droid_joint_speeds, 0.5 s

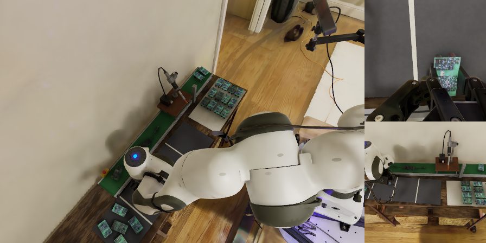R joints 49 63 -22 -92 36 153 13, 590 294 28, 8 -1 -100, 11 99 0, 32. Camera 311 430 993, 27 -43 -86, -85 -53 0

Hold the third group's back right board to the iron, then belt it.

[0.01, -0.30, -0.08, -0.31, 0.01, 0.00, -0.15, 1.00]
